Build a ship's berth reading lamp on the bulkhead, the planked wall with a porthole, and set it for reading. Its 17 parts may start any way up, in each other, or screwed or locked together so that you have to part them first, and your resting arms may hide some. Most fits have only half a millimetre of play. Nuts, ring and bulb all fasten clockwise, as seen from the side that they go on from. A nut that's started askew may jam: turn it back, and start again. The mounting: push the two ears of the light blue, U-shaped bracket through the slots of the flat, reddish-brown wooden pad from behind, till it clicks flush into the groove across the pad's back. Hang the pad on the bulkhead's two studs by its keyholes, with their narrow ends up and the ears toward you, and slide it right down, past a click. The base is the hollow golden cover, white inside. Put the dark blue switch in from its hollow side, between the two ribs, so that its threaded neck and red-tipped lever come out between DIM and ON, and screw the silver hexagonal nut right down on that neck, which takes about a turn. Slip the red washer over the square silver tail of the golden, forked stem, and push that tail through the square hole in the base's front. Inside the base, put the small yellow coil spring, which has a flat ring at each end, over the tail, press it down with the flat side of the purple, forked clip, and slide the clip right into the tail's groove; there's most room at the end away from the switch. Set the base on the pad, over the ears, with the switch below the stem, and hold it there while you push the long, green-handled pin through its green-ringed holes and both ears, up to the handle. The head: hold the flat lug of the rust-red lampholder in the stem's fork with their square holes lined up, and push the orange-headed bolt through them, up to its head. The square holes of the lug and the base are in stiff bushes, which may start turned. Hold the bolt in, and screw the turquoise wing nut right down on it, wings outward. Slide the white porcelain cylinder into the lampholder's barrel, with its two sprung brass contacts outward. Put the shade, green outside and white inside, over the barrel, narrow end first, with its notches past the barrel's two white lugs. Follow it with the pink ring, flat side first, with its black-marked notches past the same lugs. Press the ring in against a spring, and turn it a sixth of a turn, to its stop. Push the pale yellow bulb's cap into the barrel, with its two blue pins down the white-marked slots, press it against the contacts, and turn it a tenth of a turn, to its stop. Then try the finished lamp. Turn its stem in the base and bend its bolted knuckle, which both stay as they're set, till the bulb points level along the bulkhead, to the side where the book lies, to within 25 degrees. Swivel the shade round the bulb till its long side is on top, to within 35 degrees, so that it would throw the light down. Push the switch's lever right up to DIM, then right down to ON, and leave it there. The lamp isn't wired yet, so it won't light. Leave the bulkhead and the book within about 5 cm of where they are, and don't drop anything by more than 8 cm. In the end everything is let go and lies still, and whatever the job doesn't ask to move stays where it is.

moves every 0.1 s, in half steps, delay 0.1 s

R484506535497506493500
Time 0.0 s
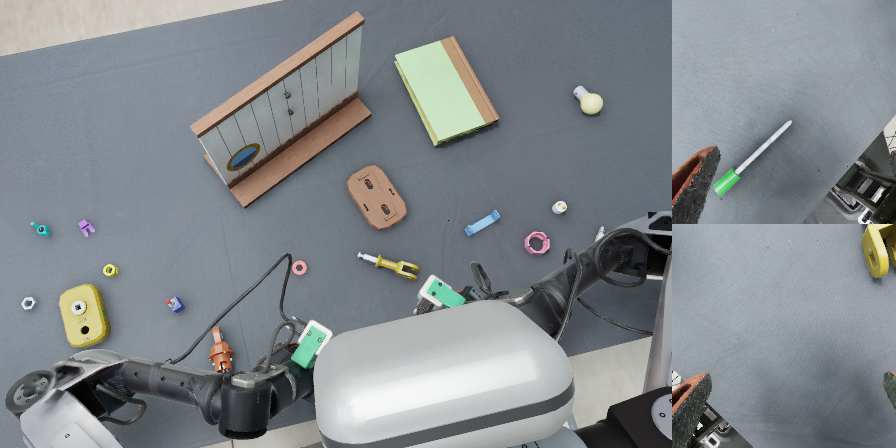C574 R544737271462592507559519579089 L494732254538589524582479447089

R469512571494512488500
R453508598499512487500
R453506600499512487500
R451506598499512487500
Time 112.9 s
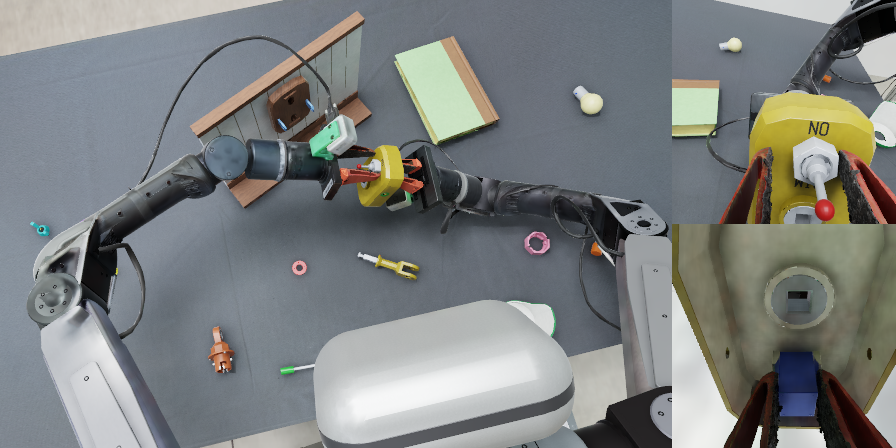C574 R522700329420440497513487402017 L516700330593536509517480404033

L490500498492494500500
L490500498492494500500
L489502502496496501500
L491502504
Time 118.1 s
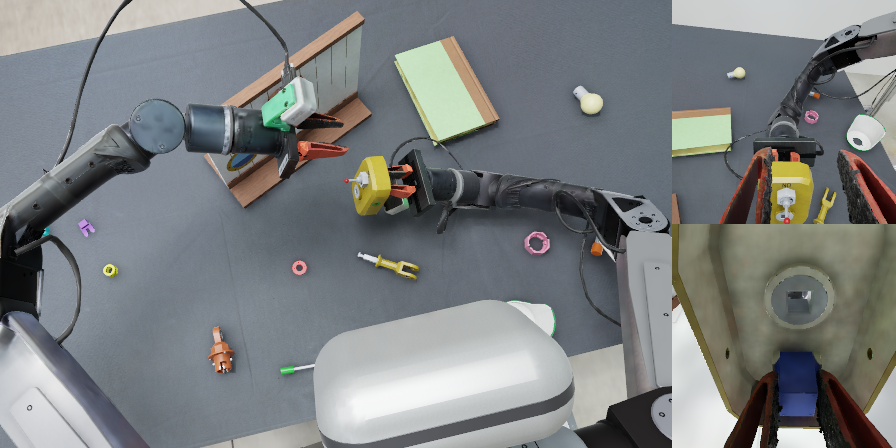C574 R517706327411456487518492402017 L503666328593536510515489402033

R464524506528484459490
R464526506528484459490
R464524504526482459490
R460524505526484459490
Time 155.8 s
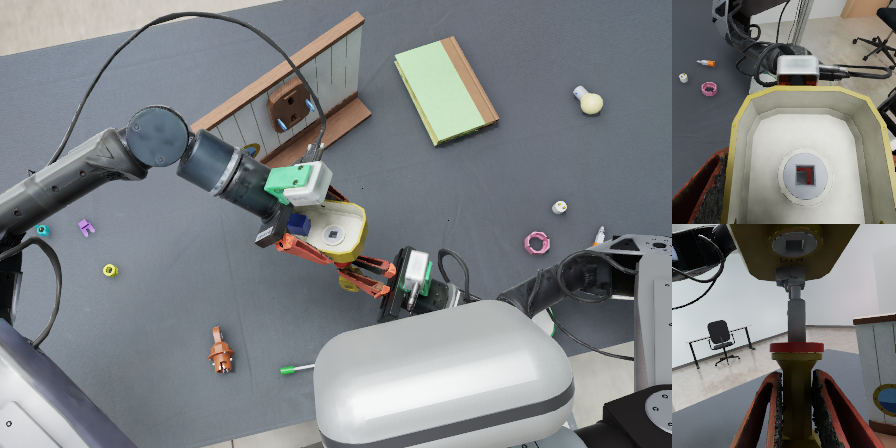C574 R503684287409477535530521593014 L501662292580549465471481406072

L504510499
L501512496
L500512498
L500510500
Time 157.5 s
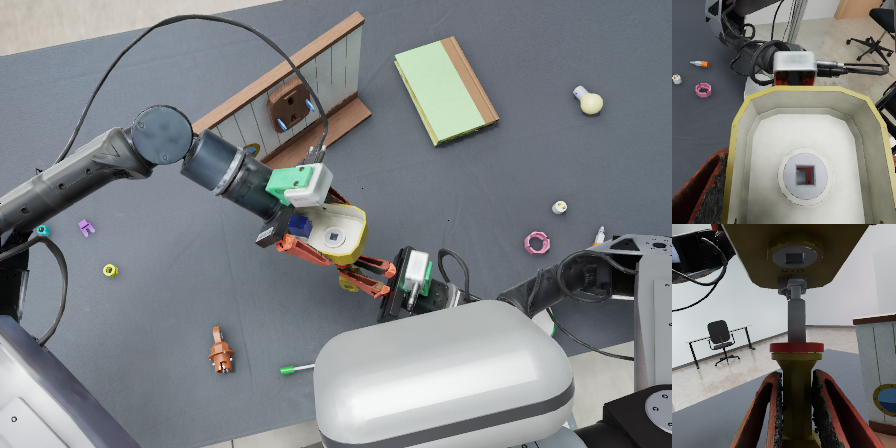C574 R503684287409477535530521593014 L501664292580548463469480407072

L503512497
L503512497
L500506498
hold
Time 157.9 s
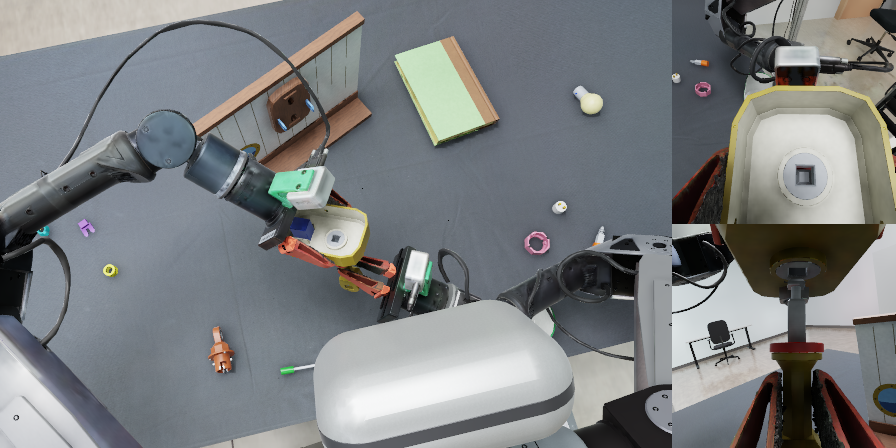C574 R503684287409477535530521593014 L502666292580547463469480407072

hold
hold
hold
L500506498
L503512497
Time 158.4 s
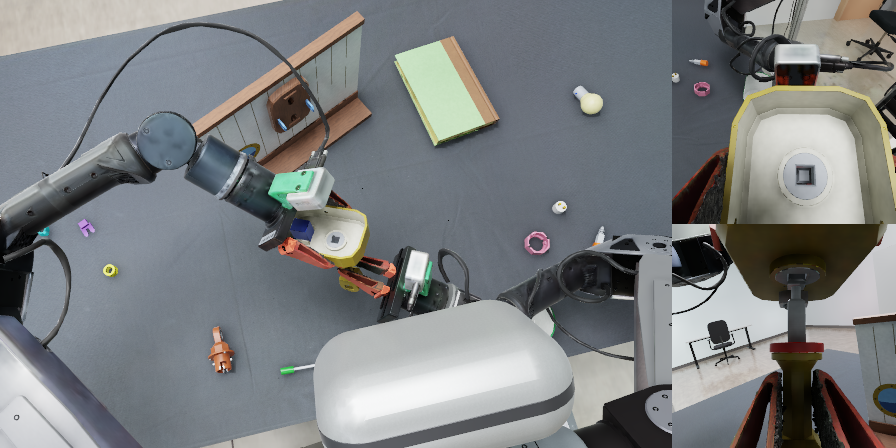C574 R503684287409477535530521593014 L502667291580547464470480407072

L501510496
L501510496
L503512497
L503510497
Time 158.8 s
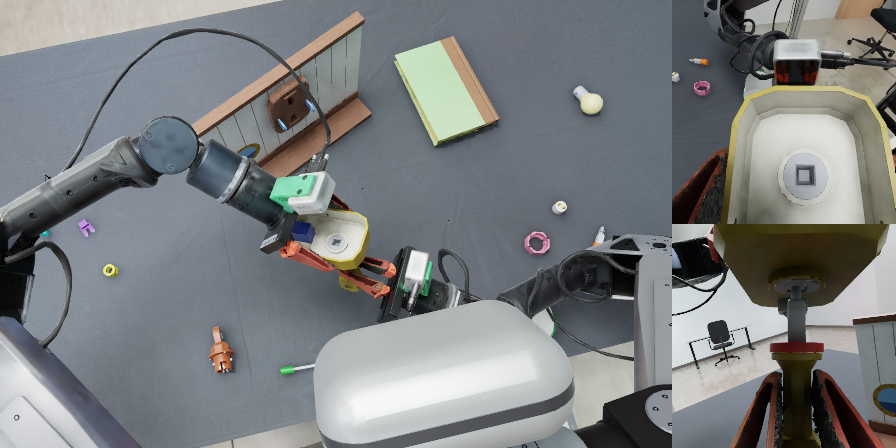C574 R503684287409477535531521593014 L502669291580547464470481407072

L503510497
L503512497
L502510498
L503512497
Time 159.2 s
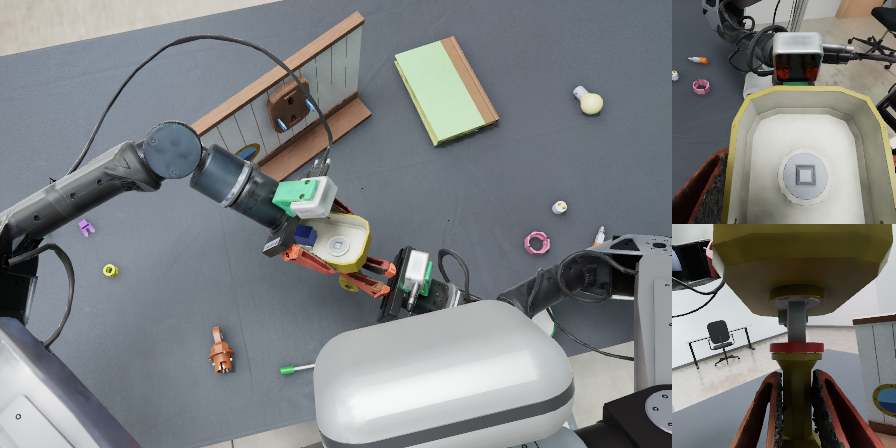C574 R503684287409477535531521593014 L503670290580547464470480407072

L503514497
L503510497
L503510497
L503512497
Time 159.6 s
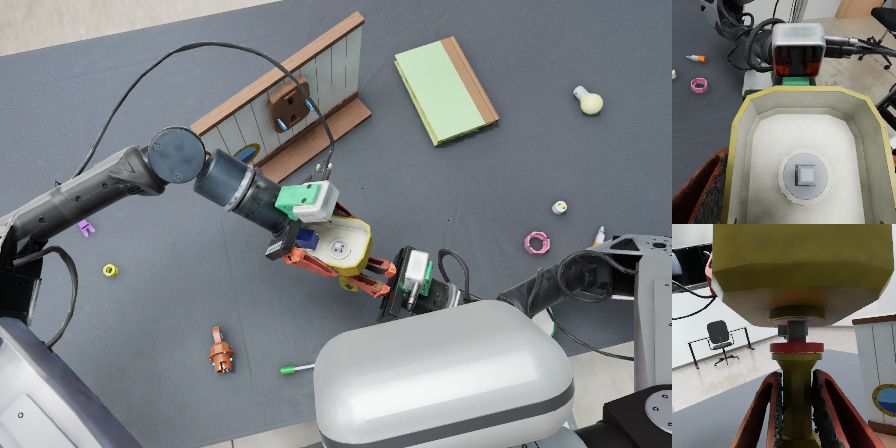C574 R503684287409477535531521593014 L503673290580547464470480407072

L501510496
L503510497
L503514497
L503510497
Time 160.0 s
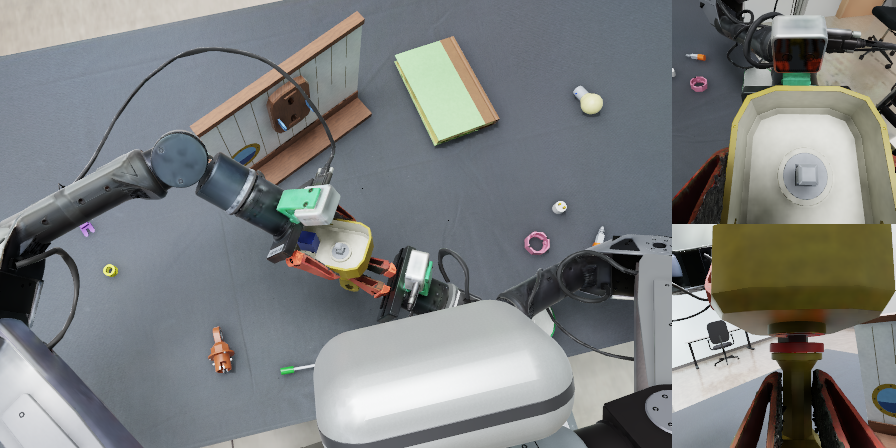C574 R503684287409477535531521593014 L504674289580547464470481407072

L500506498
hold
hold
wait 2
L500502498500500500519
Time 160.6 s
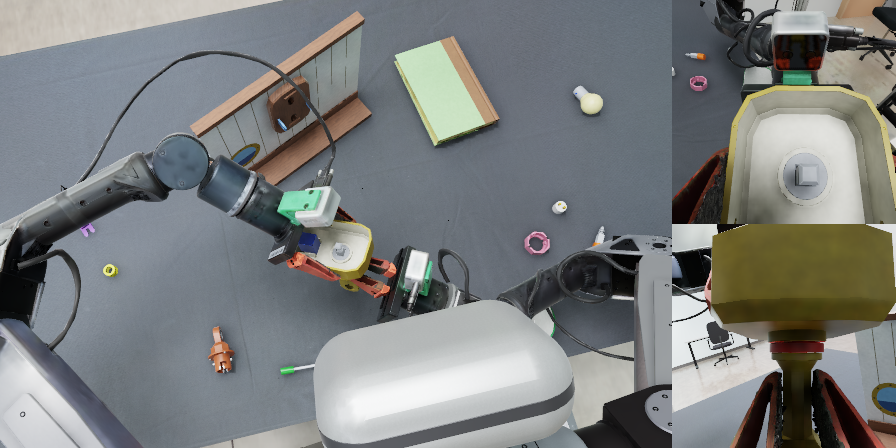C574 R503684287409477536531521593014 L504675289580547464470480407072

L500500498500500500519
L500500500500500500513
hold
hold
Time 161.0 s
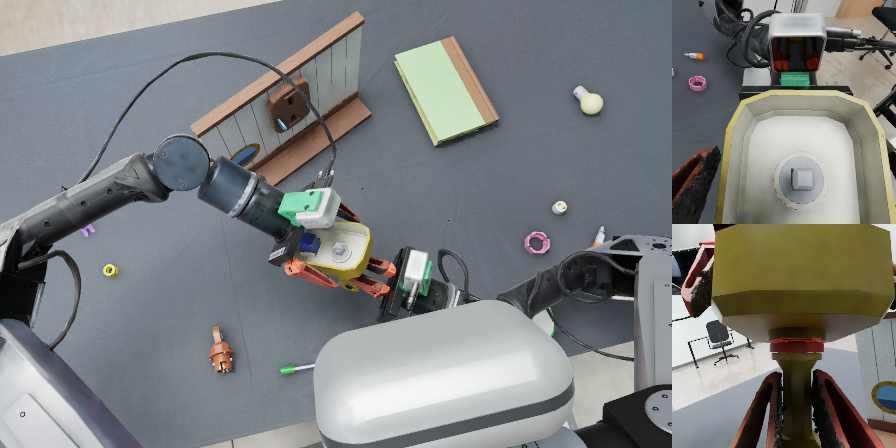C574 R503684287409477536531521593014 L504675289580547464470480407088

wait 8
L476466517
L449432534
L423432542505492505500
L410450535508488512500
L400490516508486518500
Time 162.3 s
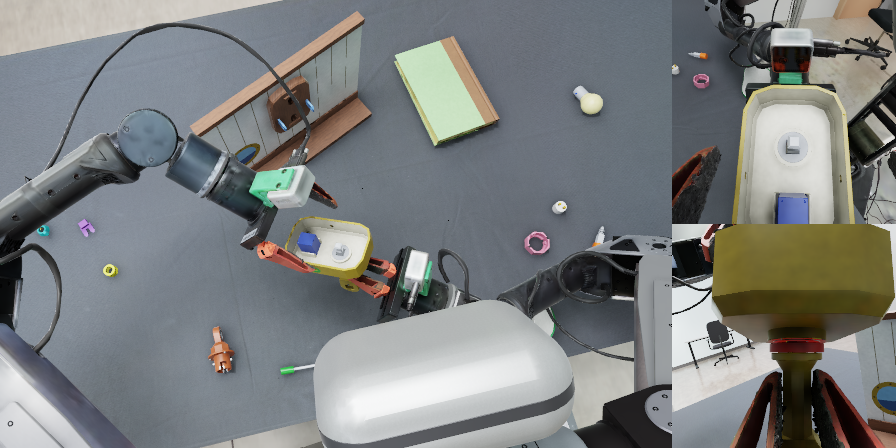C574 R503684287409477536531521593014 L492666293579550465472479407088

L398520508507484522500
L395540503505484522500
L397548503503482521500
L399552504503482521500
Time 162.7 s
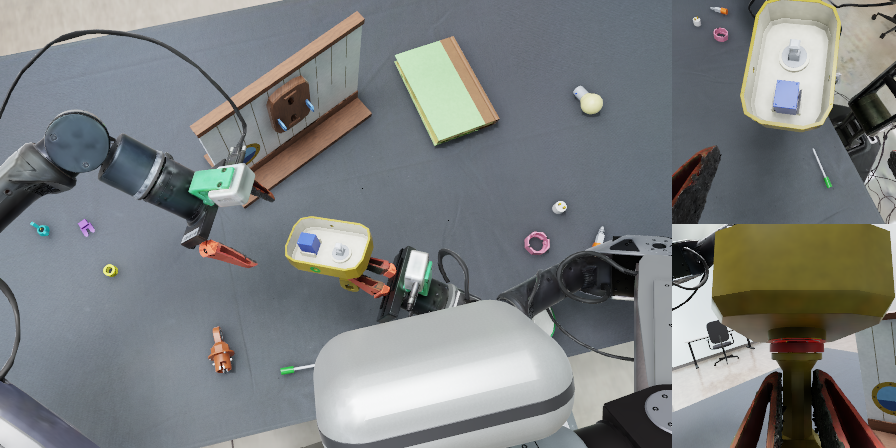C574 R503684287409477536531521593014 L472672295574563476486480403088

L401554502504482519500
L405558501504484519460
L406562499504486519460
L408564500502486519465
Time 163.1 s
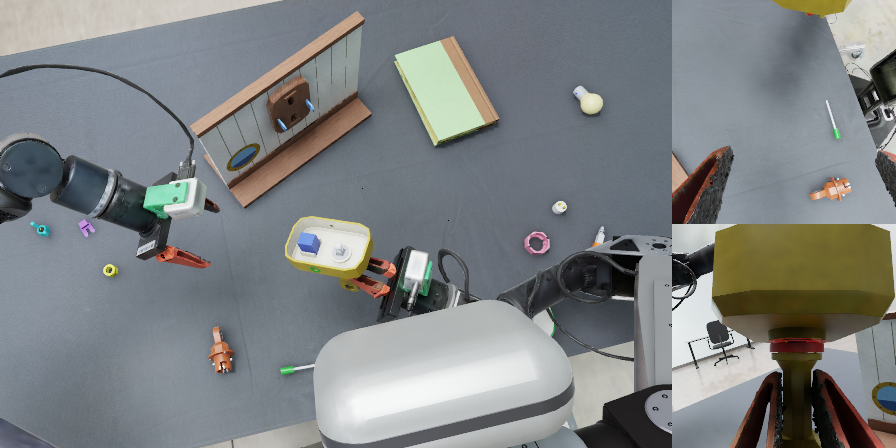C574 R503684287409477536531521593014 L453683295566574485498482402055

L410566500502484517484
L412568500504484517495
L412572500504486517500
L414574499502486517500
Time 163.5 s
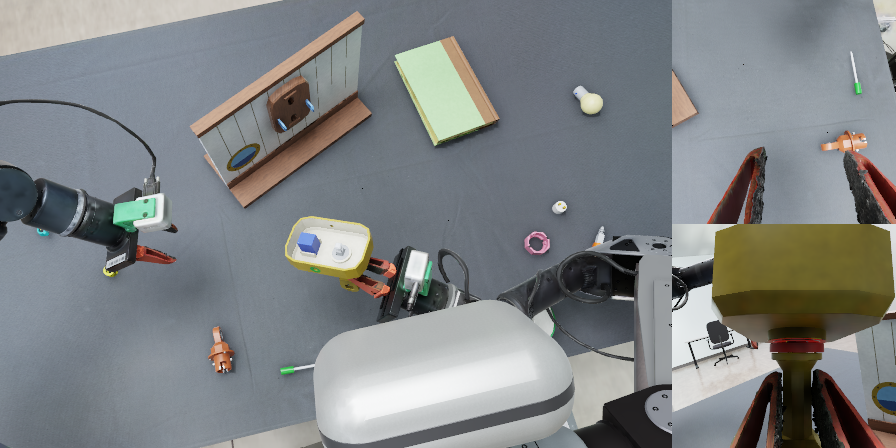C574 R503684287409477536531521593014 L438695296558581492508484402040

L416576497502486517500
L420576498502486517500
L420578498502486517500
L422580499503488515500
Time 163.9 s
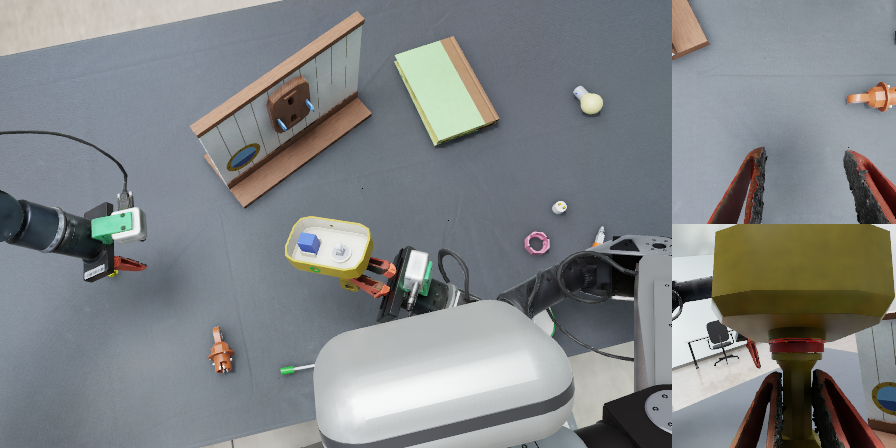C574 R503684287409477536531521593014 L422710296548588499519489402040

L423582497503488515500
L425584495500488516500
L427584496500488516500
L433586499501490515500
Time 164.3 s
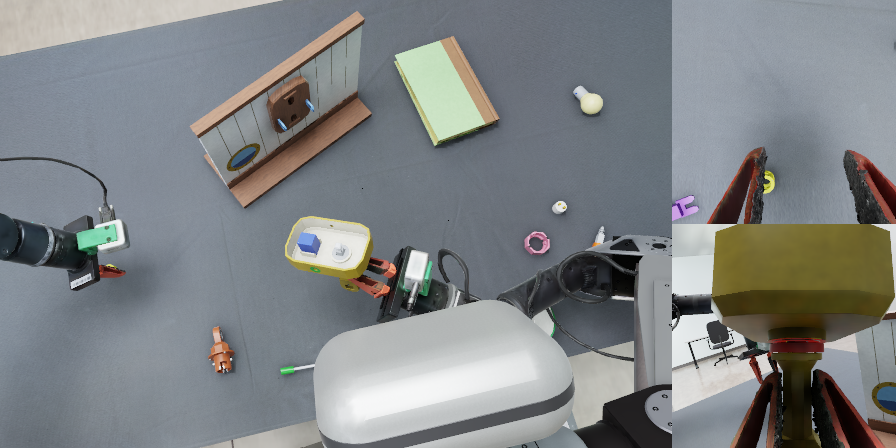C574 R503684287409477536531521593014 L405728296536593505529494405040

L436588500501490513500
L441592499501490513500
L447596500501492513500
L473560500500498508500
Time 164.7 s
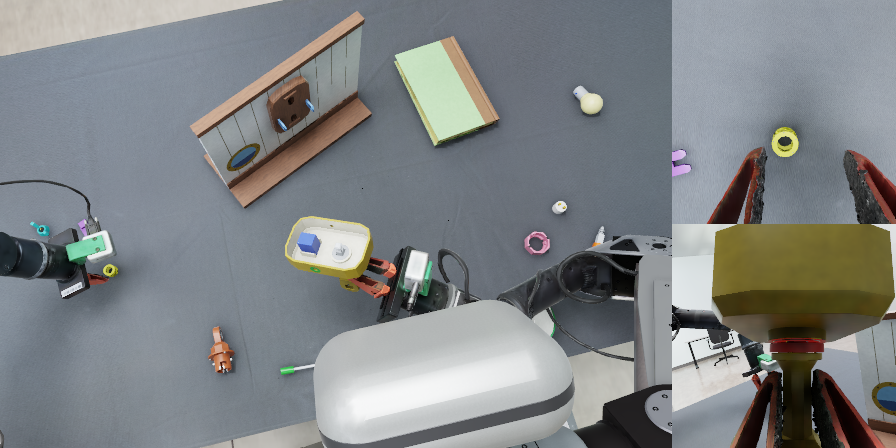C574 R503684287409477536531521593014 L392743296527596509536499407040

L498524498
L505502503
L503498507
L503498507
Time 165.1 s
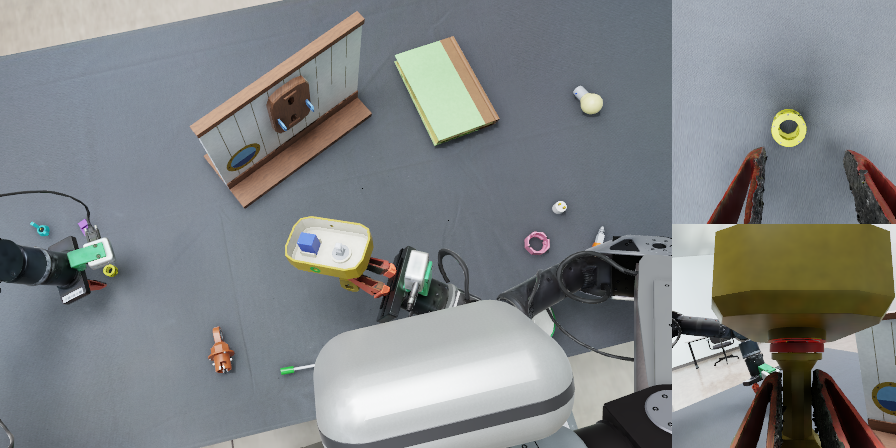C574 R503684287409477536531521593014 L389749295524597508538498407040

L503498505
L503500505
hold
hold
hold
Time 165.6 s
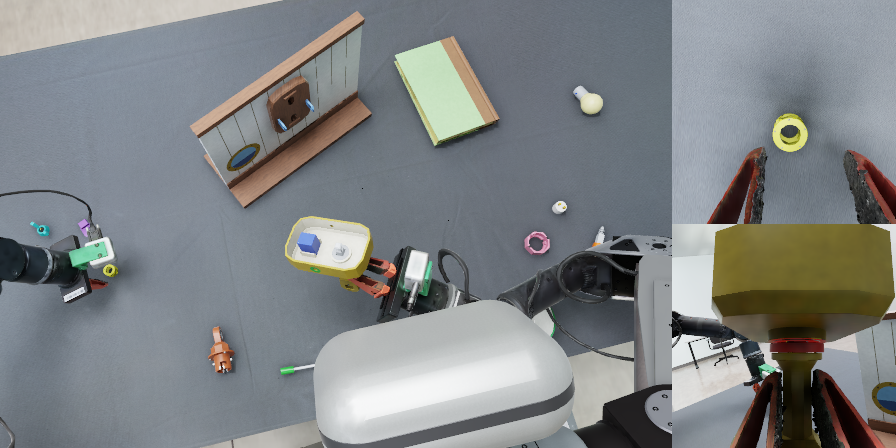C574 R503684287409477536531521593014 L390749295525597508537499407040

L502508509
L503516513502500498500
L507518514
L503512505
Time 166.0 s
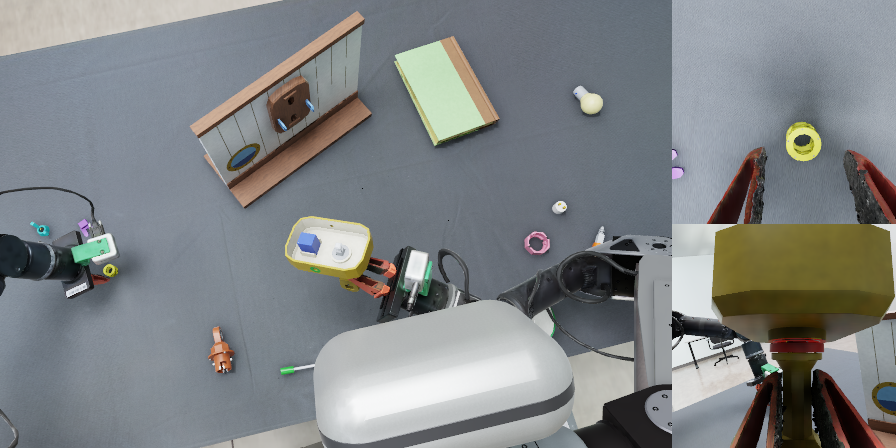C574 R503684287409477536531521593014 L390750299524596511536501407040

L502514498
L502516498500502500500
L503520497
L503520497
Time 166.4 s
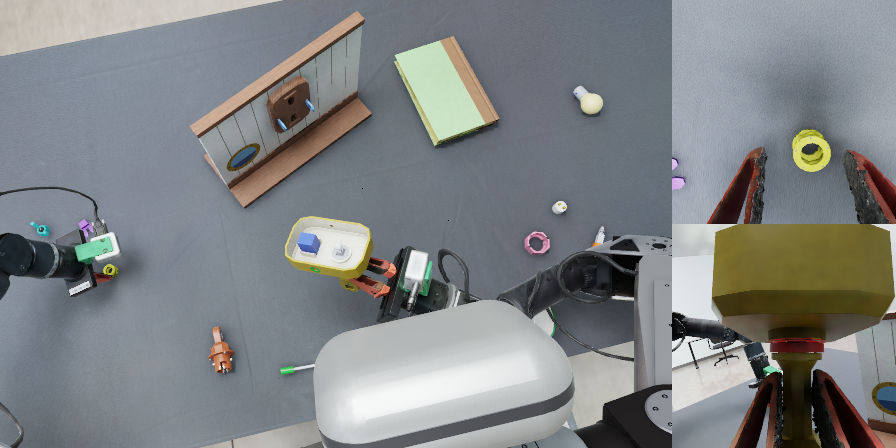C574 R503684287409477536531521593014 L391752299525596511535502406040

L503520497
L503514497
L501508496
L500504498
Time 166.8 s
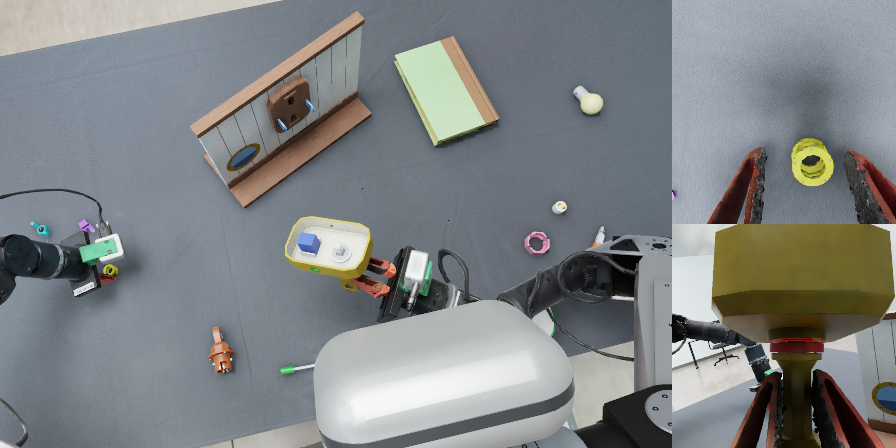C574 R503684287409477536531521593014 L391754299525596511535501406040

L498504498
L501504496
L499504496
L499502496
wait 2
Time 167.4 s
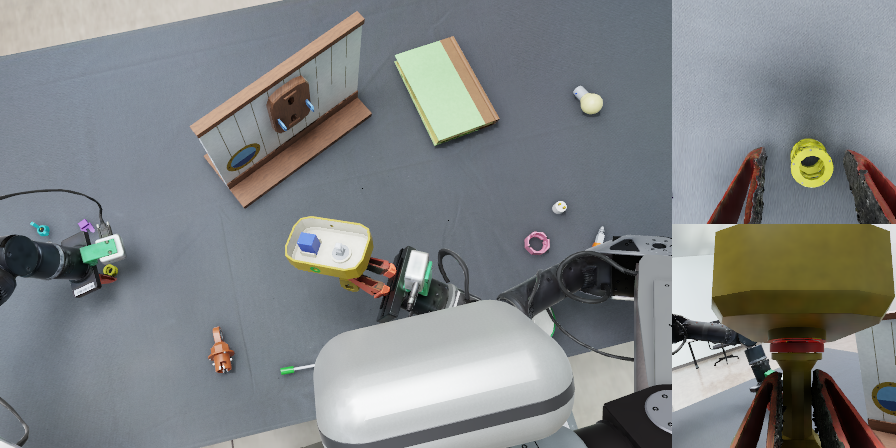C574 R503684287409477536531521593014 L391754299525596510535501406040

L498500500500498500466
L498500500500500500466
L500500500500500500480
L500500500500500500486
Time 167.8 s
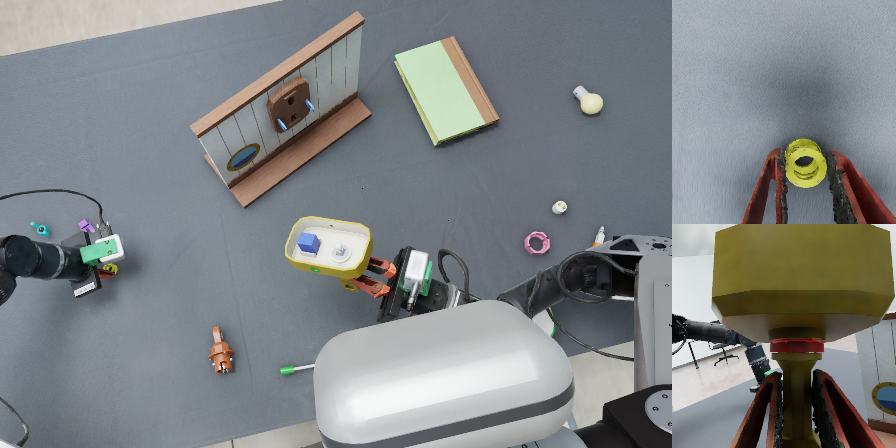C574 R503684287409477536531521593014 L391754299525596510535501406021

L500500500500500500486
L500500500500500500486
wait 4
R475522527508504492490 L504454501
R449542552518508486490 L510406500498500498490
R432552566522510483490 L526384510503504495490
R428550564522508484490 L539384517506506493490
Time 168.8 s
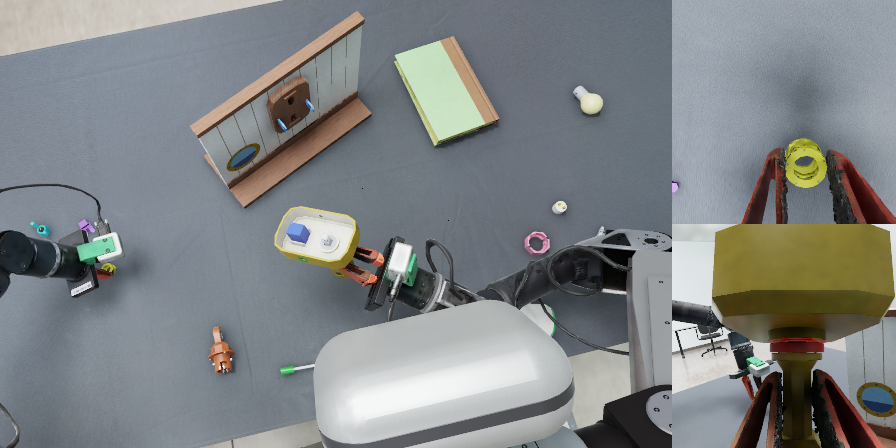C574 R496691295409481538537508592014 L394743299527596509534499406021

R427546559520506484490 L558396515504510491490
R427548561520508484490 L565400519505512489490
R427546561522508484490 L571404520505514489490
R425546559522508484490 L575406521505514489490
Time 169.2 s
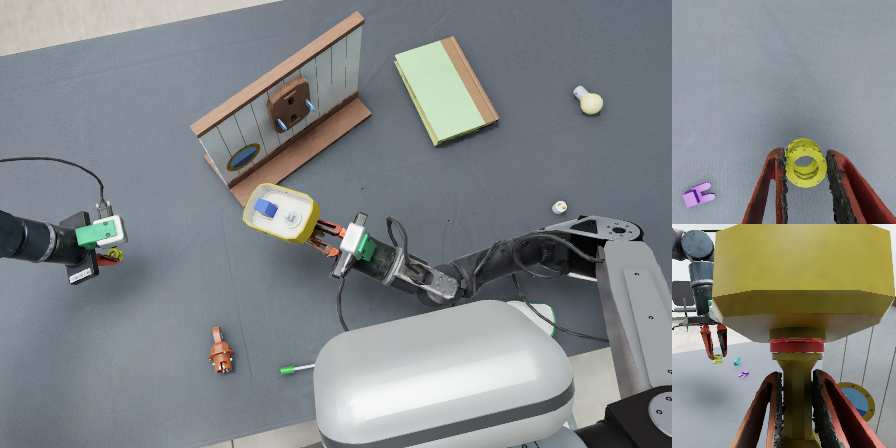C574 R483702308410486540542490590014 L407725301535593508528497404021

R451524534512506492490 L580408520505514489490
R477502509 L581410521505516489490
R493496496 L586412520505516487490
R498498502 L588416520505516487490
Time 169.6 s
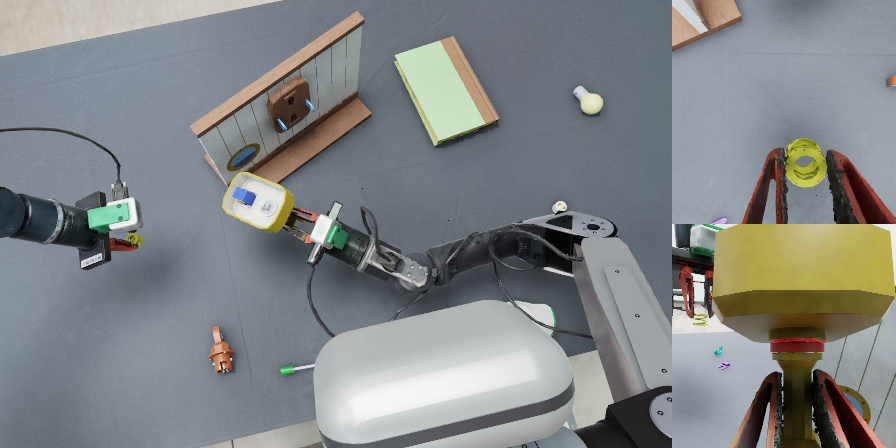C574 R477705312410487541543484589014 L420710303543590506520497402021

L592420521505518487490
L596424522505516487490
L600430521505518487490
L602436519506520485490
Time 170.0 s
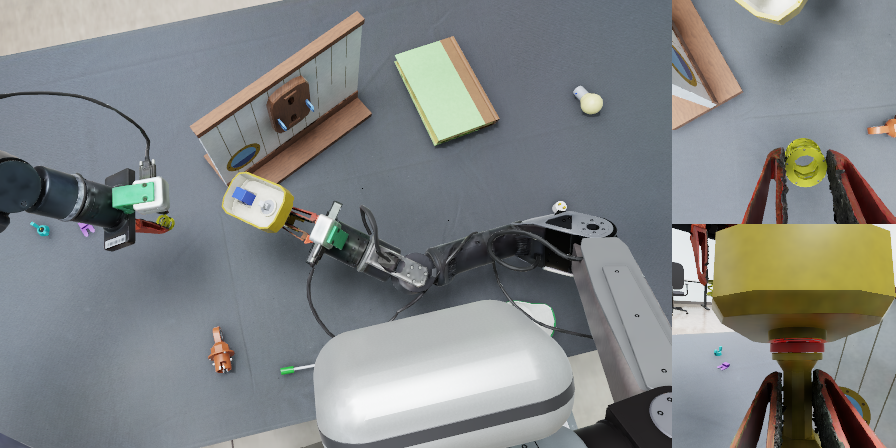C574 R477705312410487541543483589014 L440694307553585503509497400021

L606444522506520485490
L608450522506520485490
L614470520504520482490
L615488518502520482490
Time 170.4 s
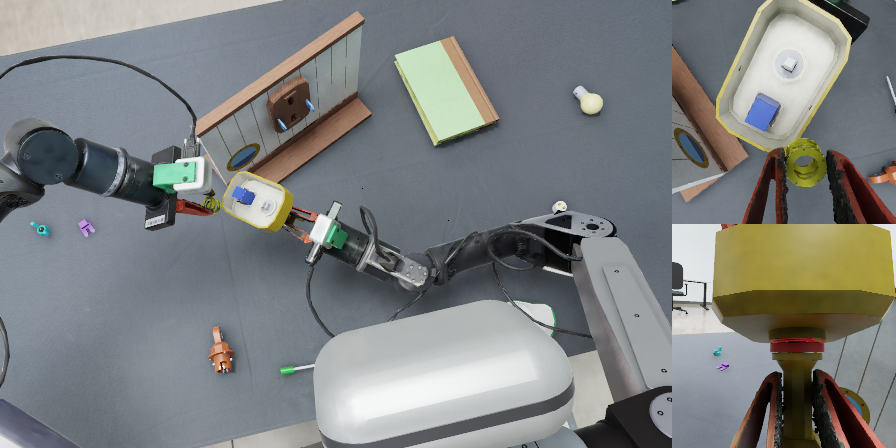C574 R477705312410487542543483589014 L457686311562578499499499400021

L574498509500514490490
L530502503500506498490
hold
hold
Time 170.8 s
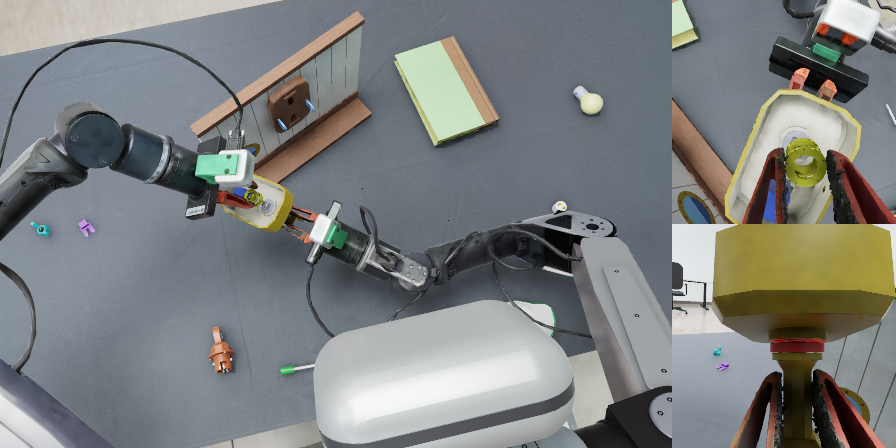C574 R477705312410487542543483588014 L470685312566575494490501400021

hold
L493502503500498498490
L487506503
L485510505499498496490
L489506502
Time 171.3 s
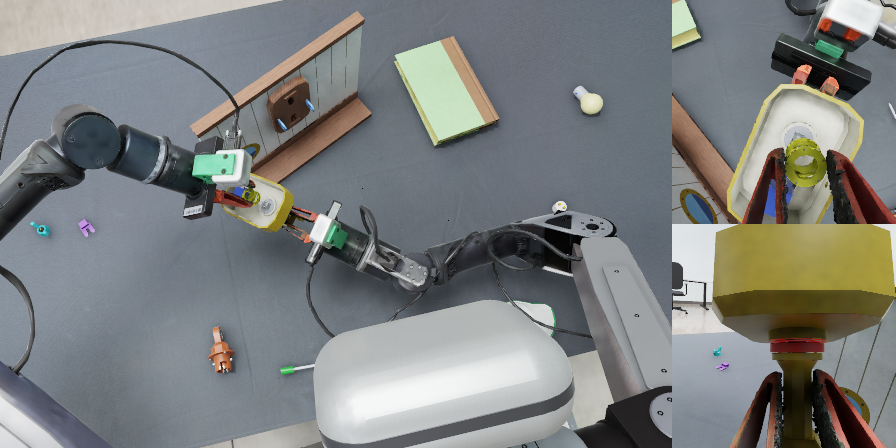C574 R477705312410487542543483589014 L469686313567574495491501400021

L498506500
L505506497
L507508497
L507508497
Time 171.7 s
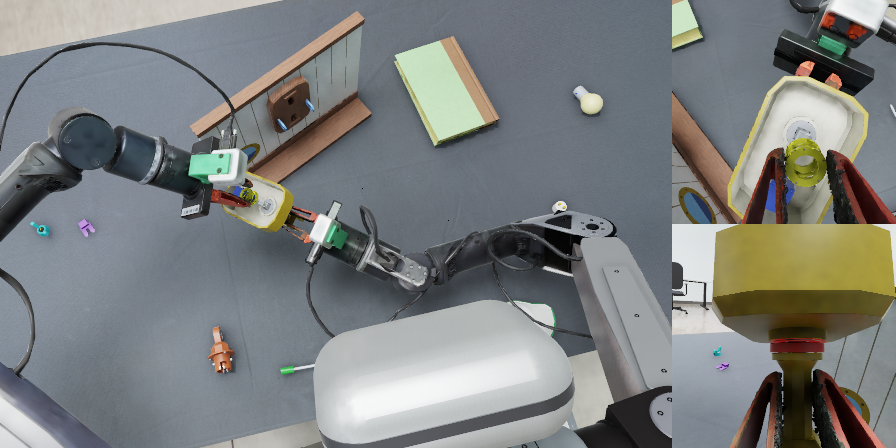C574 R477705312410487542543483589014 L468687313568573495492501400021

L504504499
L502502498
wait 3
L505504497502504502490
L510506494502506502490
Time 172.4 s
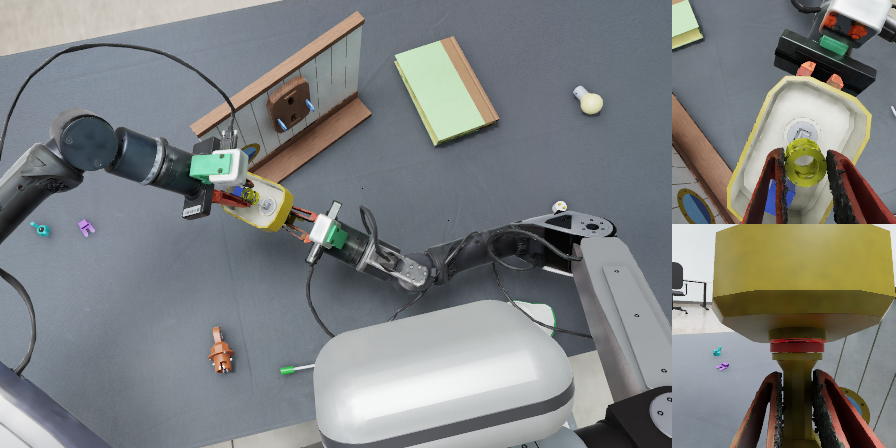C574 R477705312410487542543483589014 L469687313568573495492501400021

L509506496
L509506498
L509508498
L507508497
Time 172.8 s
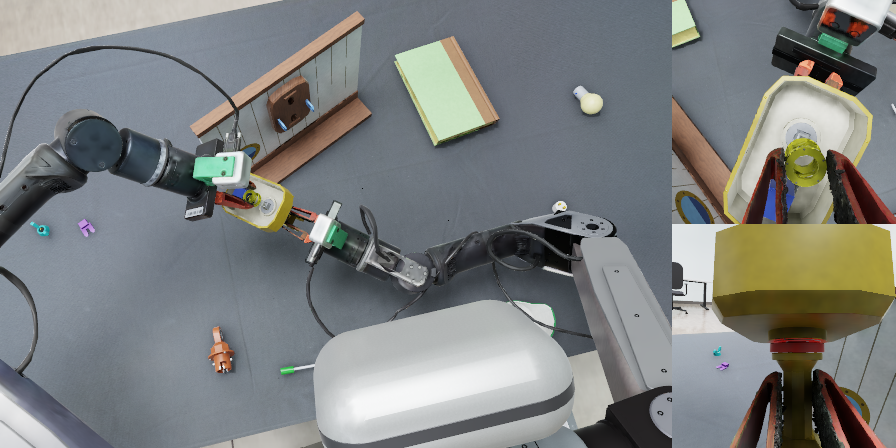C574 R477705312410487542543483589014 L469688313568573495491501400021

L506506499
L504502499
L504500499
L504500501
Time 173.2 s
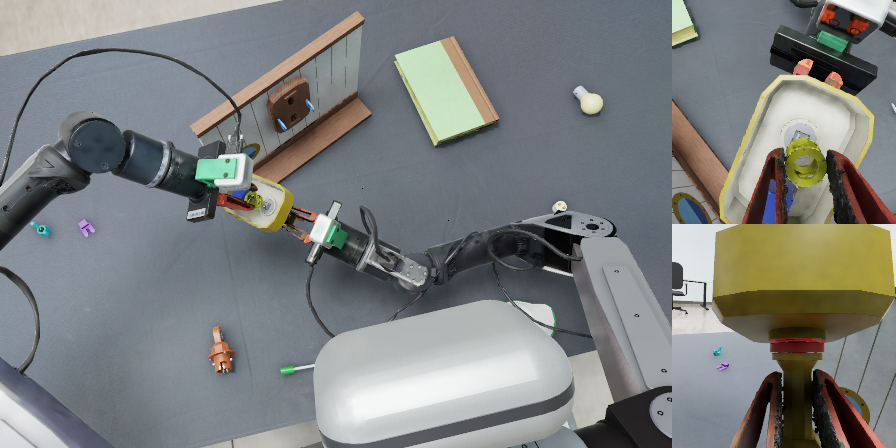C574 R477705312410487542543483589014 L470689312568573494490501400021

hold
hold
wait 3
L504506499500498500490
L506510499
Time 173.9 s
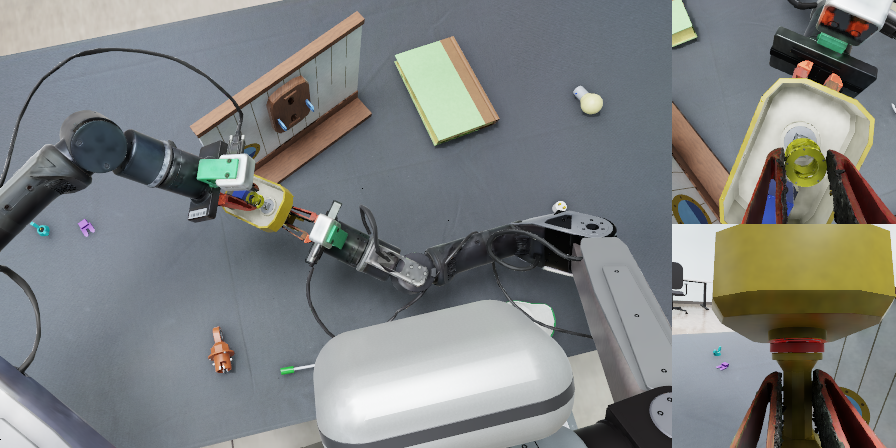C574 R477705312410487542543483589014 L470689313568574494490501400021

L505510497
L505510497
L507512497
L505512497
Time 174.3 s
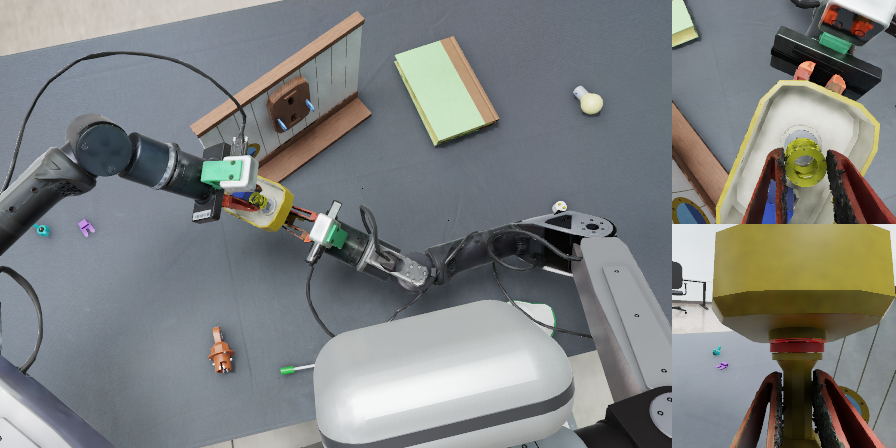C574 R477705312410487542544483588014 L471691313568573495491502400021

L507512497
L507512497
L507510497
L505506497
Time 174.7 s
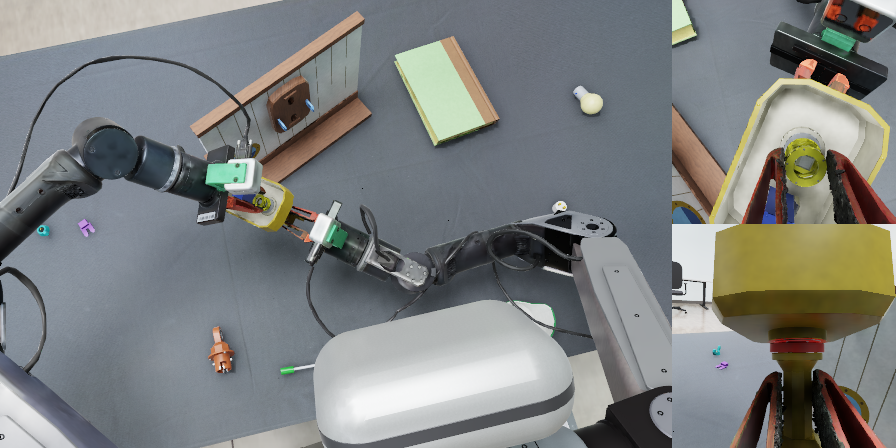C574 R477705312410487542544483588014 L472693313568574495491502400021

L503502497
hold
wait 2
L500500500500500498514
L498500500500500498509
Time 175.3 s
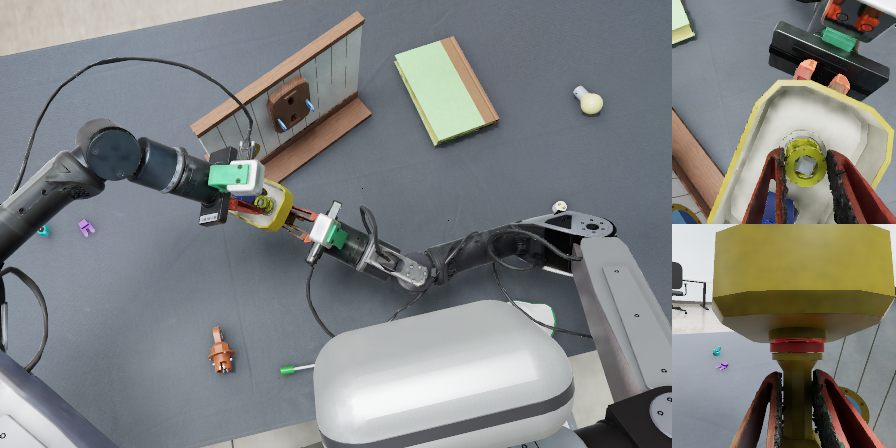C574 R477705312410487542544483588014 L473694312568573495491502400023

L498500500500498500505
hold
hold
hold
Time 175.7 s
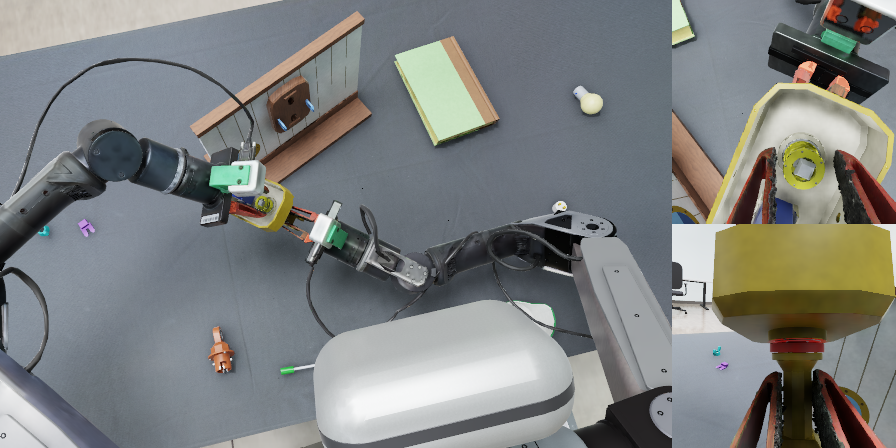C574 R477705312410487542544483588014 L473694312568573495491502400029

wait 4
L467466503
L435430508
L402444515508506510500
L389474520514512522500
L392516514515516526505
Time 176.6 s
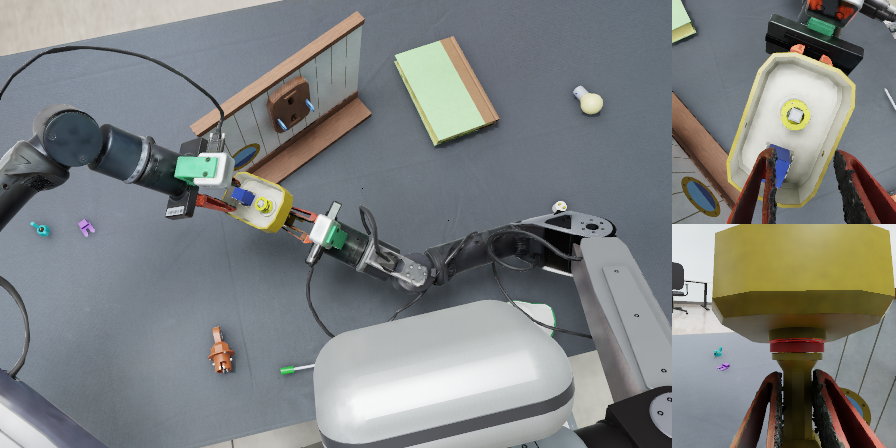C574 R477705312410487541543483589014 L461686312564576493485503401029

L399542512514520528505
L400554508514520530500
L402560506512520527500
L403562504512520527500
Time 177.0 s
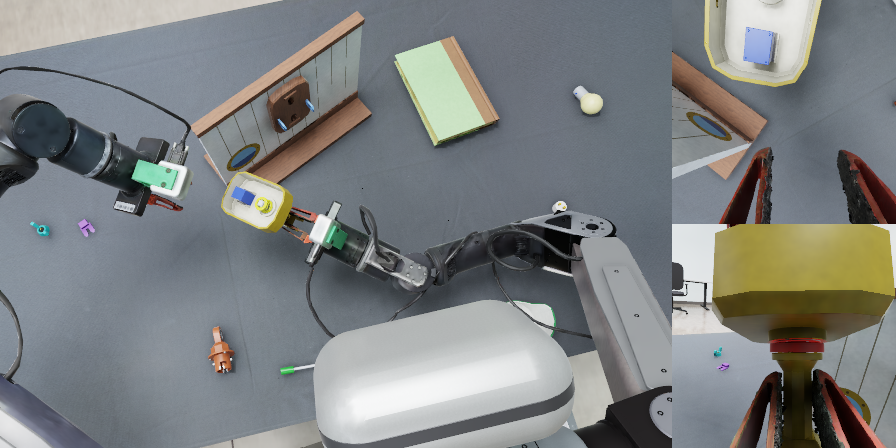C574 R477705312410487542543483589014 L438695315543590494465511407033

L403566504512518527500
L405566505512518527500
L406570505513518525500
L409572502511518525500
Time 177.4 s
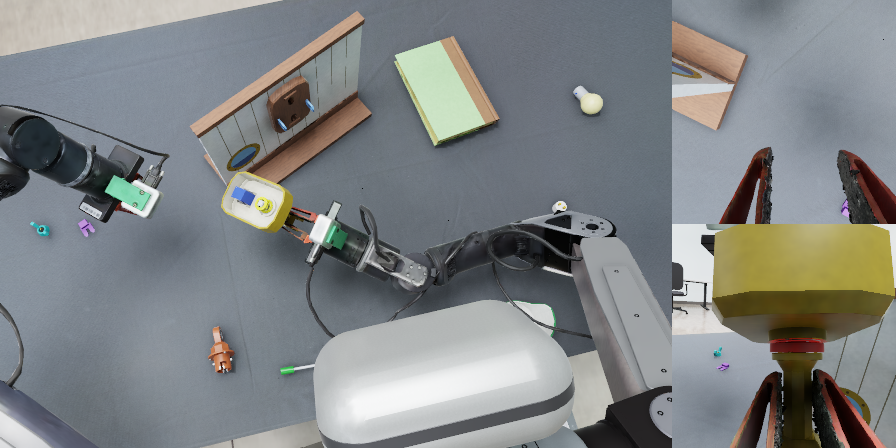C574 R477705312410487542543483589014 L422706317526597499451512414033

L408574500511518525500
L410576500511518525500
L410576500511518525500
L412578498511516525500
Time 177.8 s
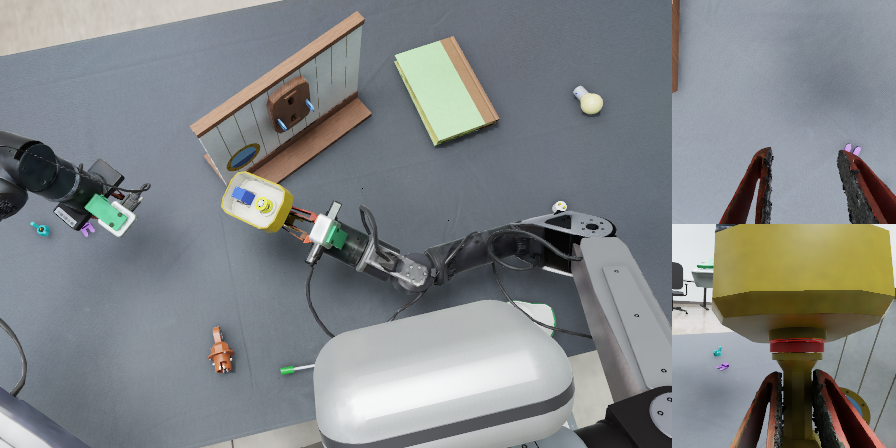C574 R477705312410487542543483589014 L402721319505600507435509425033

L414580499511516525500
L415584497509516525500
L415586495509516523500
L423590497509516523500
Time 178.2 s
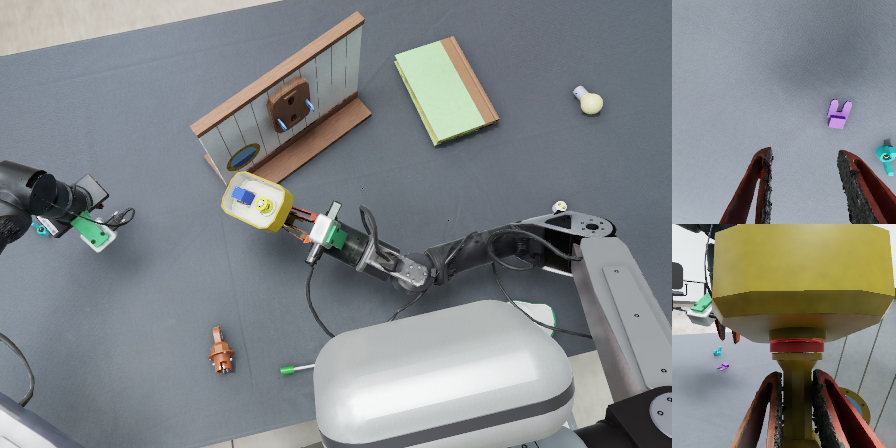C574 R477705312410487542543483589014 L387734321491598516425504434033

L427592498507516522500
L461560493501510513500
L490526491
L506506501
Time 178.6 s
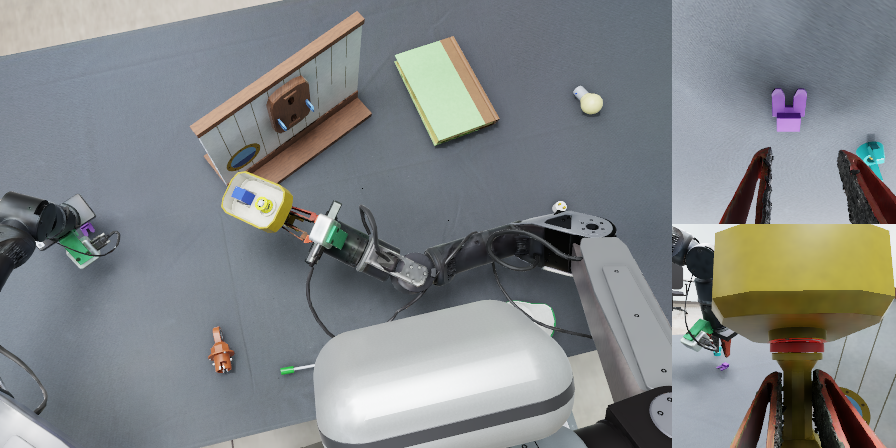C574 R477705312410487542543483589014 L374748319480596520421496439033

L503500505
L503500503
L503500503
hold
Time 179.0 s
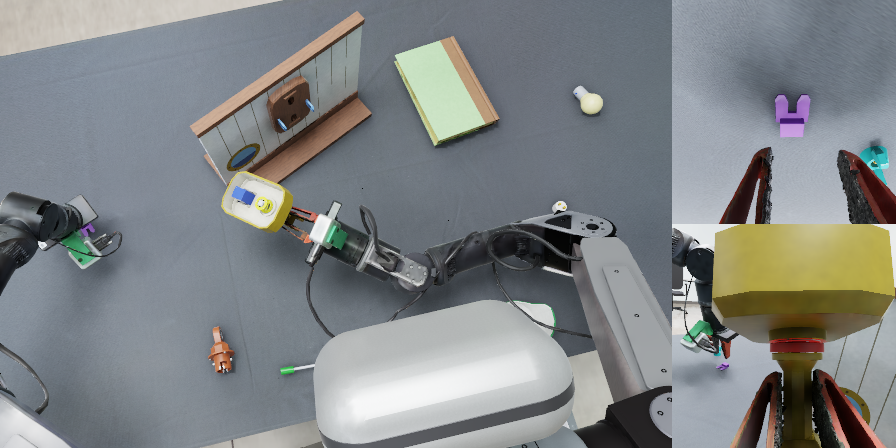C574 R477705312410487542543483589014 L375748320480596521420496440033

hold
hold
L500512508500498498500
L499520514501498496500
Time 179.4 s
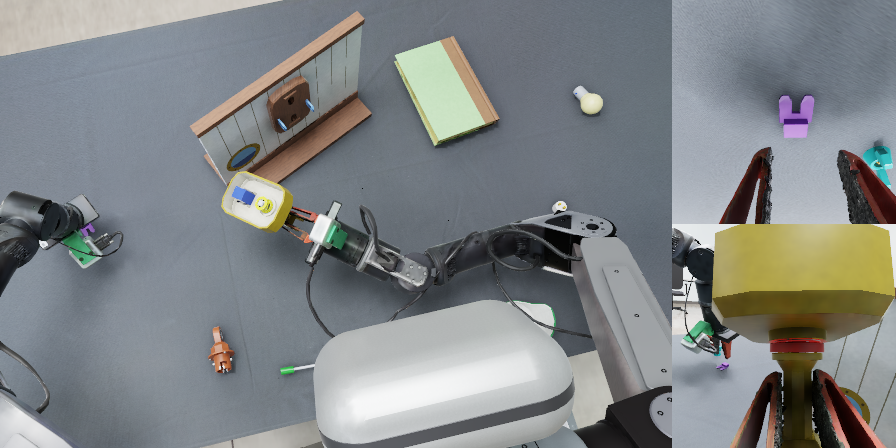C574 R477705312410487542543483589014 L375749321481596521420497440033

L501524515499498496500
L501518506
L500518502
L498520500
